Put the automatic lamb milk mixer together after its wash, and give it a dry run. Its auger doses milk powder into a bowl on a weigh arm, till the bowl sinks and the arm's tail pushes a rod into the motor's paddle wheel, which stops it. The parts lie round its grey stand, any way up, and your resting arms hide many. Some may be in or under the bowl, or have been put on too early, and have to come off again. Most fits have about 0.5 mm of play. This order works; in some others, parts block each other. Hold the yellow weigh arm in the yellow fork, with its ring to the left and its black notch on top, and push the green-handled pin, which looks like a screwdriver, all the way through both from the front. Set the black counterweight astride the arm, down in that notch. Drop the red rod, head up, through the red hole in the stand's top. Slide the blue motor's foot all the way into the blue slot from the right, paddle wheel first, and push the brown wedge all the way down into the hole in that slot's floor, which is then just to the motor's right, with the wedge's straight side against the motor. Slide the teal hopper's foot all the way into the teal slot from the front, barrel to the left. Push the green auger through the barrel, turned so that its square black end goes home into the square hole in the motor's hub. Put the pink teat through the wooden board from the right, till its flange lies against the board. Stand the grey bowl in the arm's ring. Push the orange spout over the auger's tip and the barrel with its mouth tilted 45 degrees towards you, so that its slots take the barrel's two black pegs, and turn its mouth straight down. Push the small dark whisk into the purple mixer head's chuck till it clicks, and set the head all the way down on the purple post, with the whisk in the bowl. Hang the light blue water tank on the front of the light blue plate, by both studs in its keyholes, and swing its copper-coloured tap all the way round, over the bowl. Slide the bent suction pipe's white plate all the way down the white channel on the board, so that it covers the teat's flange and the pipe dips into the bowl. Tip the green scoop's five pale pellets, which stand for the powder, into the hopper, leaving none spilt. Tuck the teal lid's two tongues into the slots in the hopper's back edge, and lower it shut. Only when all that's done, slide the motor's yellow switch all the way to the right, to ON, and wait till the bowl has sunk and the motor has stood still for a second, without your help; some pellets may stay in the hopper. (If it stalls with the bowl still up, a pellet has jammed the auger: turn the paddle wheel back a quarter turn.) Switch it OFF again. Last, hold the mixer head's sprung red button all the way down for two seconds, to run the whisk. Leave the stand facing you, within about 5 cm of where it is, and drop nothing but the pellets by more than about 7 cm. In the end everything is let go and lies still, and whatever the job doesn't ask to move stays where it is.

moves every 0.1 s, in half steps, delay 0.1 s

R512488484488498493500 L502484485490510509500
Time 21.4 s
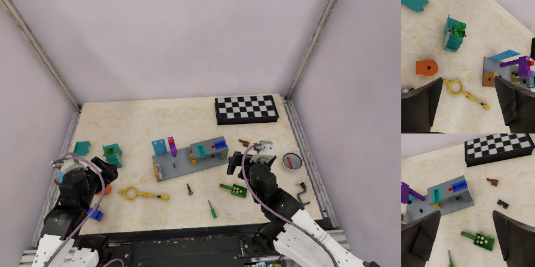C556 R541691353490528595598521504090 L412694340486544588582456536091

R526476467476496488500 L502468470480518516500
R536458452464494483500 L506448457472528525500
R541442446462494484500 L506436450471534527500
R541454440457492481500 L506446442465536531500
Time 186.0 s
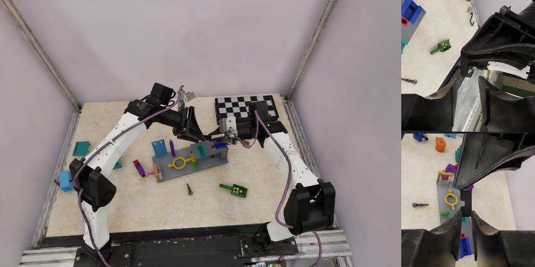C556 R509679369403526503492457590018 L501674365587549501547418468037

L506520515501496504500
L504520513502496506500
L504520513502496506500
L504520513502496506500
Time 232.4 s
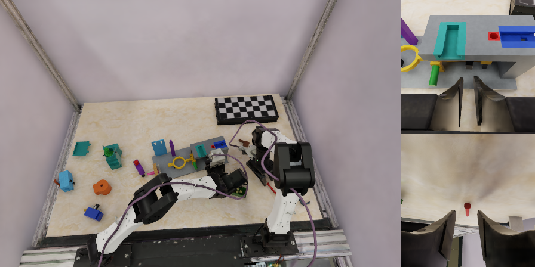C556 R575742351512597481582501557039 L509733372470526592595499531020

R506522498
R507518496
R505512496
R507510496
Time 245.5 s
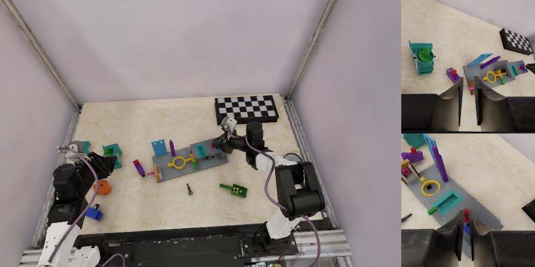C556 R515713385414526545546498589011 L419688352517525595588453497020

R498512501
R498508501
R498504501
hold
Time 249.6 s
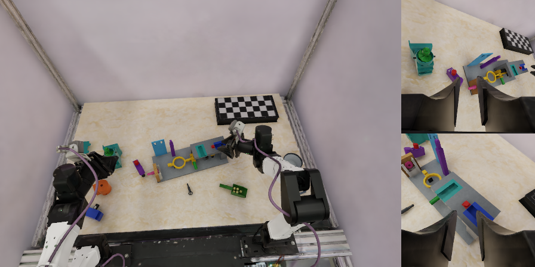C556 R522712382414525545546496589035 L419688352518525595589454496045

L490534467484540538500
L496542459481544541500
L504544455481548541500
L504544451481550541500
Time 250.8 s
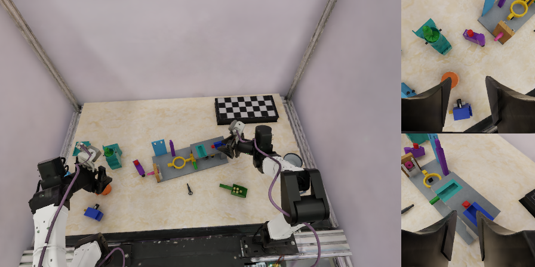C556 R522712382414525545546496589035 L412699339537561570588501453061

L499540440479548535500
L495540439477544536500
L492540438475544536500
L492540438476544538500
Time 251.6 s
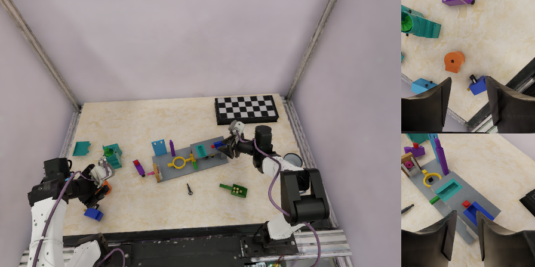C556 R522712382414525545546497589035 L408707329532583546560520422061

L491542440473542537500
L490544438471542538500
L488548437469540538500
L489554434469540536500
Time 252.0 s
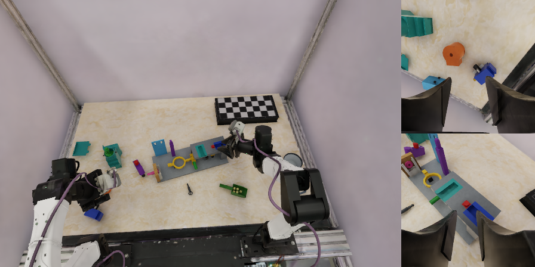C556 R522712382414525545546497589035 L406709325523590537539526412061

L487554433467538537500
L485552436469536536500
L484548440469536536500
L486548444470534534500
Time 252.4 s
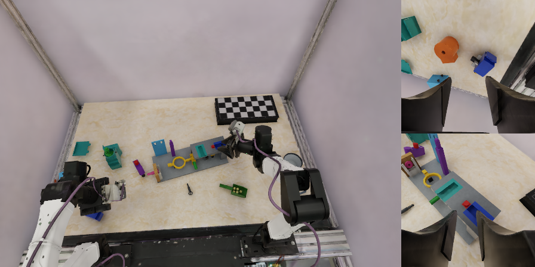C556 R522712382414525545546497589035 L405714322511596527518524405061

L484546444470532534500
L483546449472530531500
L482542451472528531500
L483540455474528531500
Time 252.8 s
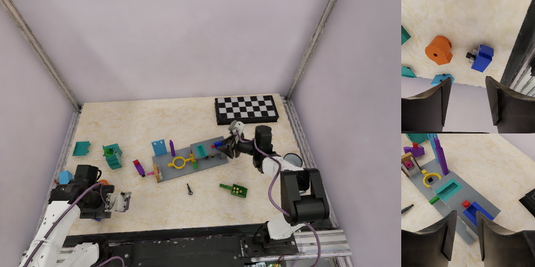C556 R522712382414525545546497589035 L404719318499598519500519402061

L484538459475526530500
L482538461475526528500
L482536466477524528500
L485528469481516520500
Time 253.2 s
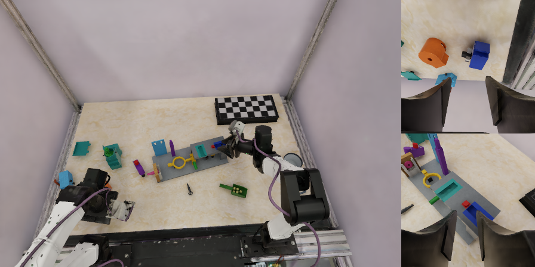C556 R522712382414525545546496589035 L403722317489598515486513402061

L485530469481516520500
L485530469479516521500
L485534469477520521500
L484532467476520524500
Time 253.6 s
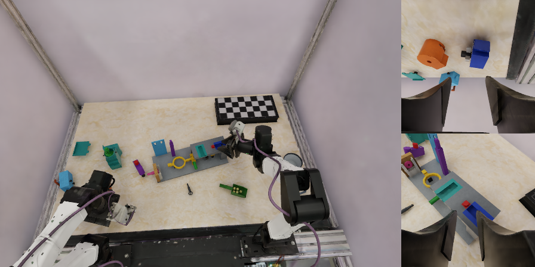C556 R522712382414525545546496589035 L402724317482597514479510403061

L487526468480514518500
L487520468483510513500
L487518468484506509500
L489518468483504507500
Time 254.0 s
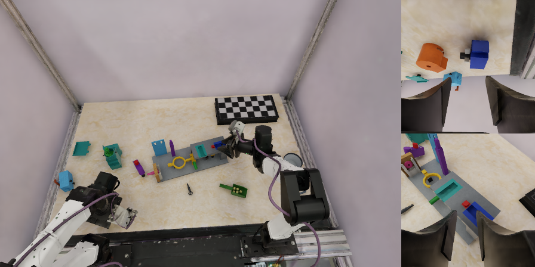C556 R522712382414525545546496589035 L402726317477597513473507404061

L488518466481504508500
L487518464481504508500
L490516467483504507500
L493508475487502504500
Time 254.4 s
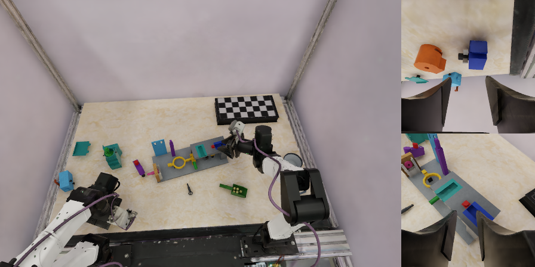C556 R522712382414525545546496589035 L401727316476596511472504404061

L495504483490502503500
L497500490
L498500494
hold
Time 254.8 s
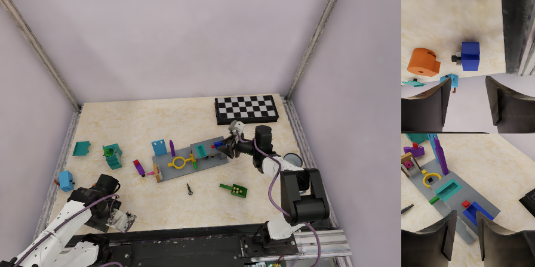C556 R522712382414525545546496589035 L400728313475596507470500404061

hold
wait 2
L495518504
L490534503
L491536505
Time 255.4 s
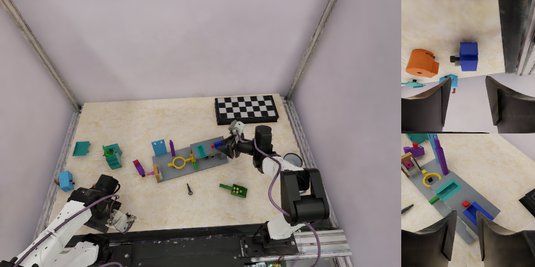C556 R522712382414525545546496589035 L400729312474596506470498405061

L491532513
L494526523509500495500
L496524522509500495500
L497522520509500495500
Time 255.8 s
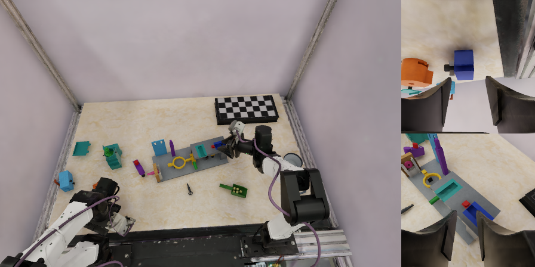C556 R522712382414525545546496589035 L398734311474596504470496405061

L499520519507502496500
L499520517507500496500
L501518516507500496500
L501516516507500496500
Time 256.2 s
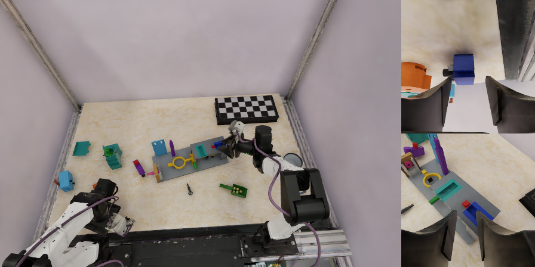C556 R522712382414525545546496589035 L397737312474596504470495405061

L501516516507500496500
L500512515507500496500
L502508514507500496500
L504504513507500496500
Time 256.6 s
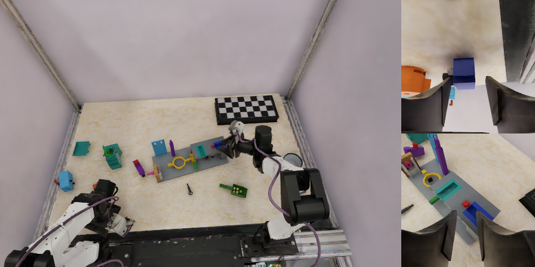C556 R522712382414525545546496589035 L396739312474596504469495405061

L503504512507498496500
L505502509505498496500
L505502509505498496500
L504502507505498496500
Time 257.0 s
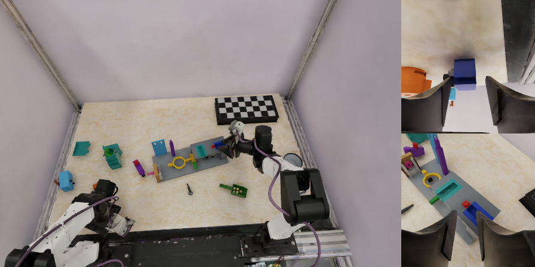C556 R522712382414525545546496589035 L396739313474596504469496405061

L504502507
L503502503
hold
hold
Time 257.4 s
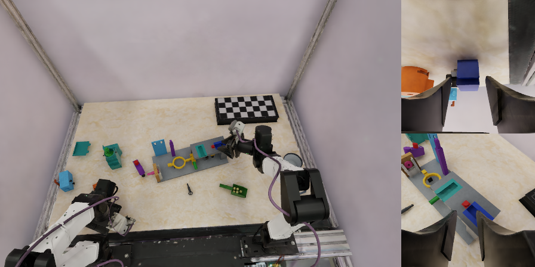C556 R522712382414525545546496589035 L397739314475597506469498405061

hold
hold
L498500499500498500460
L498500499500498500460
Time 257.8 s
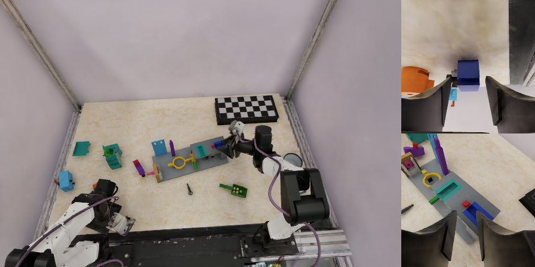C556 R522712382414525545546496589035 L397740314475597506469498405055

L499498498500500500460
L499500498500500500468
L500500500500500500468
L500500500500500500468
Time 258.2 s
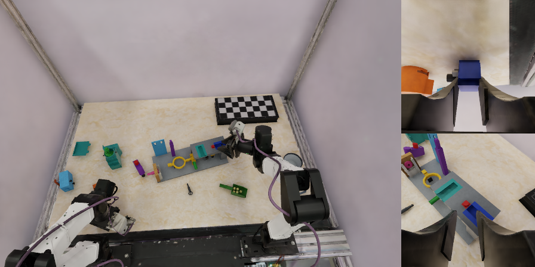C556 R522712382414525545546496589035 L397740314475597506470499405033

hold
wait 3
R484480480487510504535 L500476500
R467460458475518507535 L500454500
R460442441465526510525 L501444502501496498490
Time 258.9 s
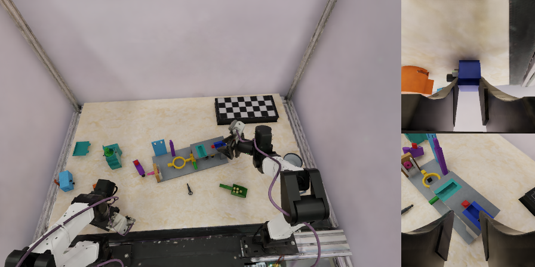C556 R522712381415526546548499588057 L397739313476597506470498405033

R455428432464528511500 L500442508505492496490
R471442444465528508500 L501456504503488495490
R478462446459530508500 L501468498502484491490
R480466445454532507500 L502472499503480489490
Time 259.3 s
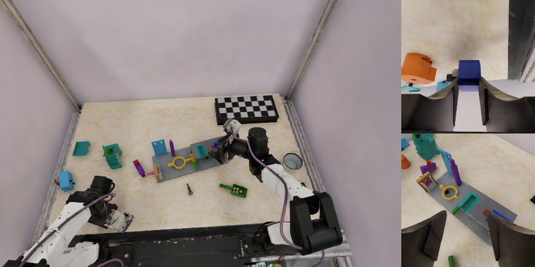C556 R514701372418526551555510583070 L397733314477597507473501404033

R478460446458530506500 L503472503507480488490
R476440447463532509500 L507470508509478487490
R475428451465534510500 L510470512510476485490
R479432456467532510500 L510470512508476485490
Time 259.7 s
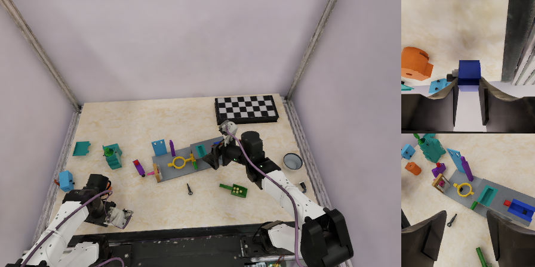C556 R509696362423534554563526573070 L397731313482598506482503402033

R478434454465534508500 L512468513510474485490
R478436452461538509500 L516468512508472483490
R484446461467534508500 L514472513506474484490
R483446463465536508500 L518470513506470479490
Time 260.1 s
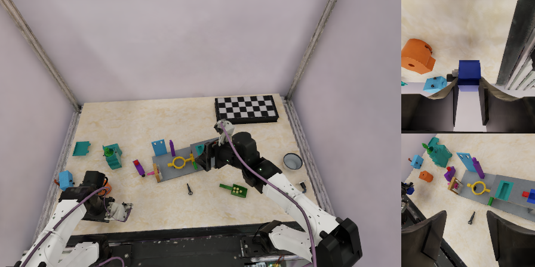C556 R503688353428540556569539561070 L399728314488599508494508400033

R482450468463540509500 L522468517506466477490
R474454474457544510500 L530464518507460473490
R465464479455542511500 L536460523506456471490
R470492505453546510500 L543460525505452467490
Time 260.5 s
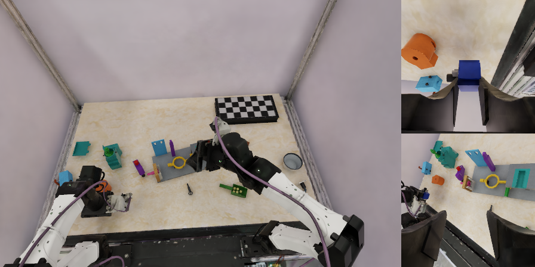C556 R497681346433547558574551544070 L401725316496600508511509401033

R473510521453548510500 L547458524503450466490
R485508519467536508500 L552460527500450465490
R493496512481526506500 L555460525498450465490
R502480506493514506500 L558460529496450464490
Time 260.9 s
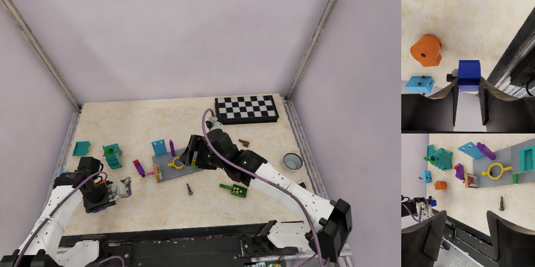C556 R492684347443559558579559518070 L406720320507599509534506406033

R501470504500510506500 L563460530496450464490
R501470504504506505500 L567460530493450462490
R501474504503506503500 L572458531493452462490
R501476502505504503500 L577458534491454463490
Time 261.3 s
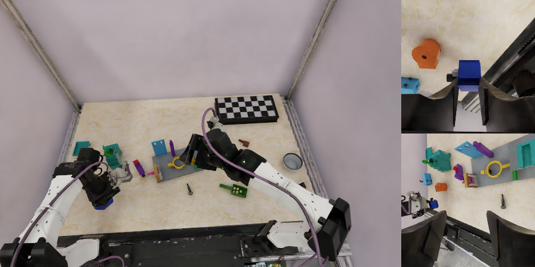C556 R492684348445559558579560513070 L412716323519598509556497417033

R501484502 L580456537489454462490
R502494499 L582456538487454462490
R504496499 L584456538484454461490
R502496499 L588454539482456461490
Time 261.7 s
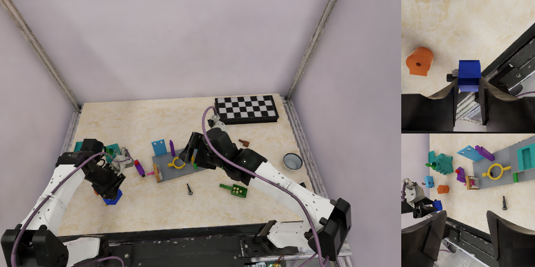C556 R492682348445558560578561513070 L421712328531595509572483432033

R501496498 L590454538482456461490
R499494498 L591452540480458460490
R499496498 L591452542478458461490
L593450546478458461490
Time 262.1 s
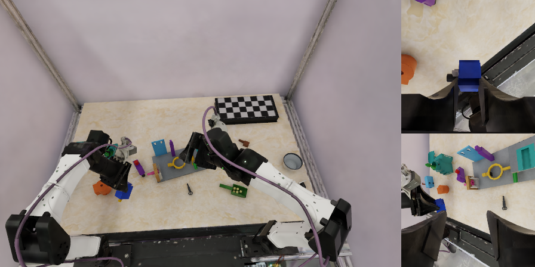C556 R492681348445558560578561513070 L430709333542590507581466452033

L595448547478460461490
L597448547476462461490
L598446550476462461490
L597446553474464460490
